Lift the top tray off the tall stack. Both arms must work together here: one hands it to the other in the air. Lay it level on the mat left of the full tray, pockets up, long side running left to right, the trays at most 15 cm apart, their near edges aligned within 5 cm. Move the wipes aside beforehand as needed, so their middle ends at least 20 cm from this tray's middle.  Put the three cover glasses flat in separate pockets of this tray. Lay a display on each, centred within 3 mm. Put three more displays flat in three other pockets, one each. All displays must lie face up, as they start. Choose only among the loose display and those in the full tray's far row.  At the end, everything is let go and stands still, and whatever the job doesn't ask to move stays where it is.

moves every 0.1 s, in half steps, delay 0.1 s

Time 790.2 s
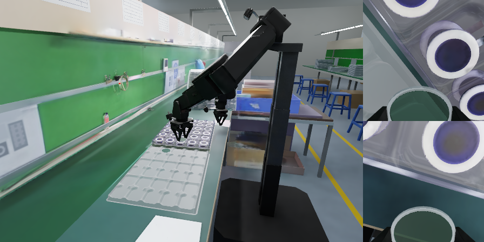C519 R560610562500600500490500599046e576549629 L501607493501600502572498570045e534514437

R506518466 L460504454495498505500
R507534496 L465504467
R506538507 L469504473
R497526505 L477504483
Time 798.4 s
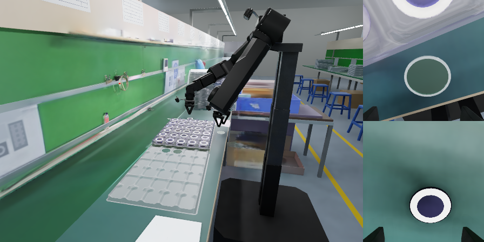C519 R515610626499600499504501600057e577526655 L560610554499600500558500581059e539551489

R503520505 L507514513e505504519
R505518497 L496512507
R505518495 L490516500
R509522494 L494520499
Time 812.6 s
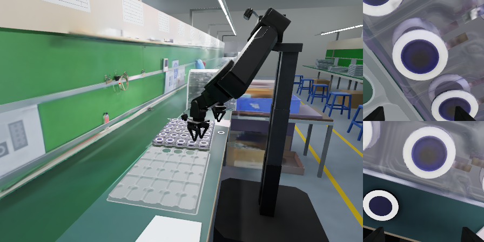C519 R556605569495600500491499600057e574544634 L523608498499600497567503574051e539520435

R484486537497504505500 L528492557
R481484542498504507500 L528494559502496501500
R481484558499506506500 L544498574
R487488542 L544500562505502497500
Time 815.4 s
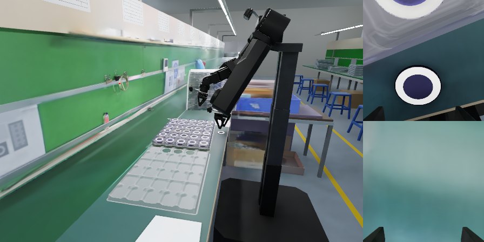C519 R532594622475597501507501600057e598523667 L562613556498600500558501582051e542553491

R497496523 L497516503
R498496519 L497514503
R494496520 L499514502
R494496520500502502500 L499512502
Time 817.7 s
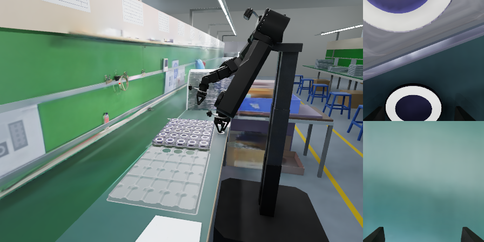C519 R531593627474596502508501600057e599521669 L562620556499600500557500582051e547556489

L501510494
L501508494
L501504494500500498483
L499504494500500500483
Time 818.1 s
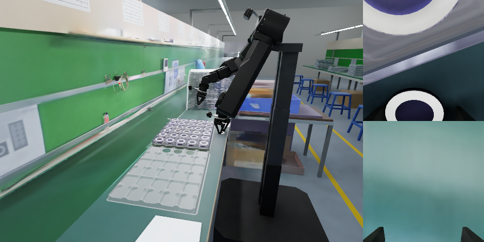C519 R531593627474596502508501600057e599521669 L562621556499600500557500582046e547556489

L499502494498498500492
L501502494
L499502496
L499502496
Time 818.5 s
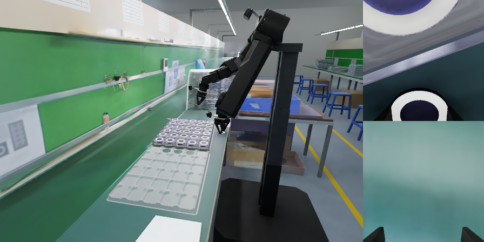C519 R531593627474596502508501600057e599521669 L562621556499600500557500582038e547556489

L499502496500500500506
L499502496
L499502496
L501502496
L501502496
L501502496
L501502496
L501502496
L501488496
L501474496
L494442499
L489416505505504503500
L461424491508508506500
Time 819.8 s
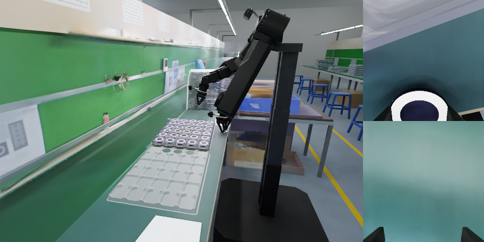C519 R531593627474596502508501600057e599521669 L564616553502600497555502584038e545555488

L451448468507510504500
L464472459
L460480462502502501500
L455480468507506502500
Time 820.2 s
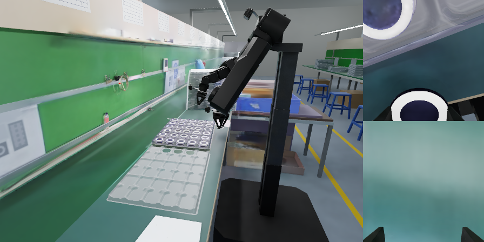C519 R531593627474596502508501600057e599521669 L558609545501600497558502582038e538548480

L443480450505504503500e474458432
L456486463e474464459
L453480474504502507500
L459480473505506503500
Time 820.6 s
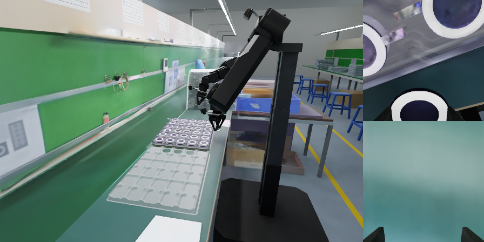C519 R531593627474596502508501600057e599521669 L551609536501600498560501580038e536543469

L446482447503504503500
L450484465501500506500
L456482471503500503500
L457482473507506502500
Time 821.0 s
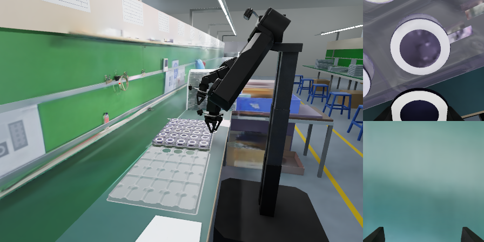C519 R531593627474596502508501600057e599521669 L545608527501600498562501578038e535538459

L438482445503502505500
L452484462
L452484472501500506500
L450486471505506503500
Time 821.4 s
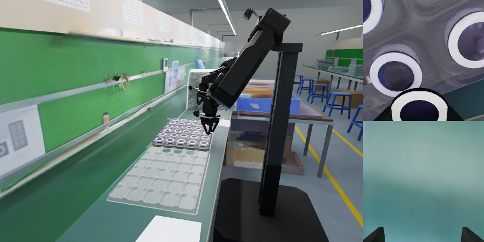C519 R531593627474596502508501600057e599521669 L539608518501600499564500577038e536531449

L433486444
L442488454498496507500
L451488468499500506500
L451486468505506503500
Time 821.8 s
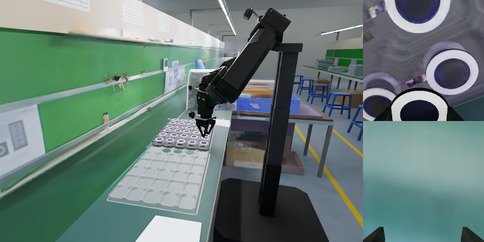C519 R531593627474596502508501600057e599521669 L532607509501600498566500575038e536525442

L436484445
L441486452498496507500
L448488465499500506500
L451488467503506503500e509476475
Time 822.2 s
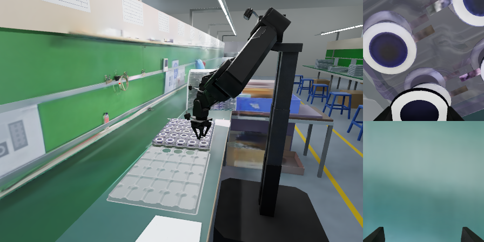C519 R531593627474596502508501600057e599521669 L525607500502600499568500574038e538519436

L436486445e511468469
L448490453498496507500
L460494460
L459492465502504501500
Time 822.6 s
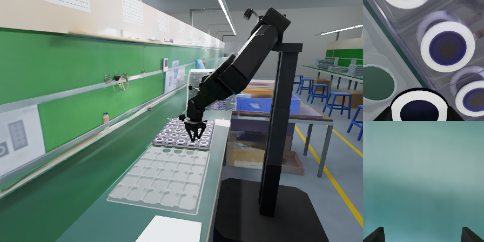C519 R531593627474596502508501600057e599521669 L518606491501600499569500572038e539514431

L446490453
L447486457498498507500
L461496474
L468504487
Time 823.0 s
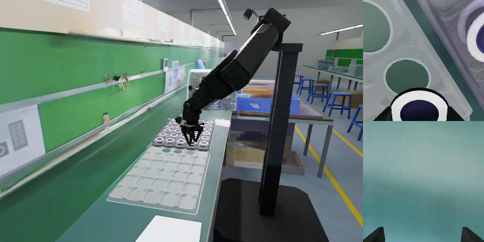C519 R531593627474596502508501600057e599521669 L513607483501600498571500571038e540511429

L470506485
L478500493
L486502503
L490504511
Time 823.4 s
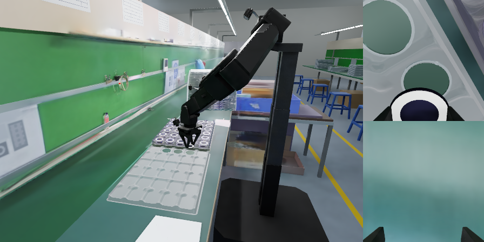C519 R531593627474596502508501600057e599521669 L510609479500600498571501571038e540511429

L494508510
L498510511
L501512514
L505516513
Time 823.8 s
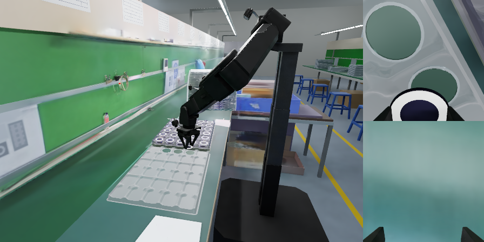C519 R531593627474596502508501600057e599521669 L509610479499600499570502571038e540511429

L507514511
L507508511
L505504511
L502502510
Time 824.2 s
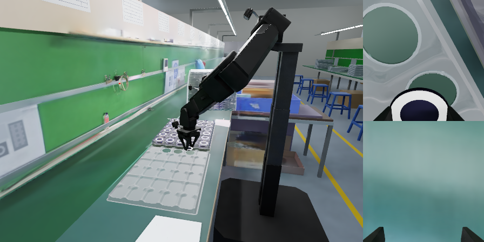C519 R531593627474596502508501600057e599521669 L509612479499600499570502572038e540512430

L504502509
L502502510
L502502510
L502500508
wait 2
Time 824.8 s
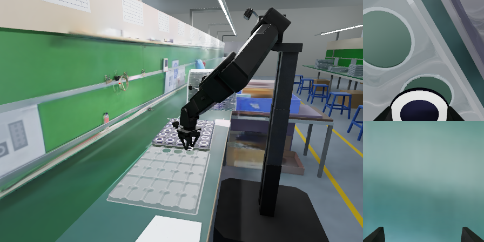C519 R531593627474596502508501600057e599521669 L509612480499600499570501571038e539513431

hold
L503502503
L503506505
L506510507
L507510504
L506510499
L503510495
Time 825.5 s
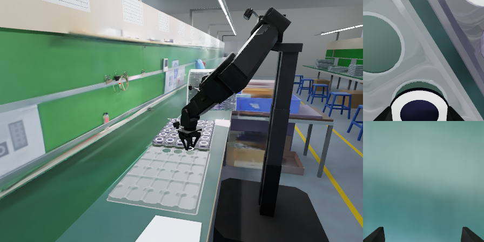C519 R531593627474596502508501600057e599521669 L510614482499600500571501570038e539514431

L503512497
L503512497
L503512497
L501512496
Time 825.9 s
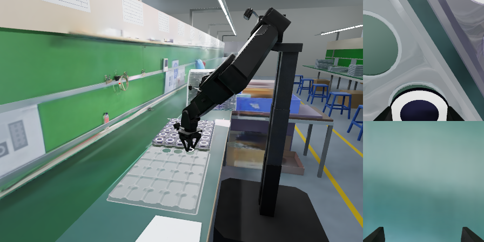C519 R531593627474596502508501600057e599521669 L511615482499600500571501570038e539514432

L501508498
L501506498
L501504498
L501504496
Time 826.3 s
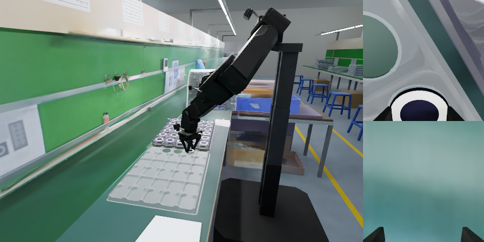C519 R531593627474596502508501600057e599521669 L511616481499600499571501571038e539515432

L501504498
L501502498
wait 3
L502500500500502500514
L500500500500502500510
L500500500502500500505
hold
